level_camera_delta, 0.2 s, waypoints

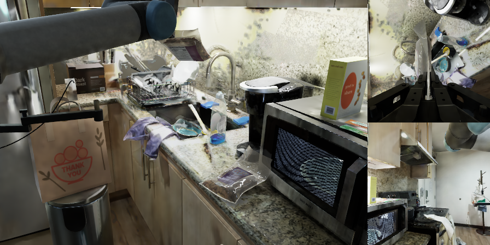R -44 76 995, 34 54 77, -9 84 -54, 5. Camera 580, 0 36 93, 100 0 0

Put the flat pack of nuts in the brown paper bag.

R399510573481479499496
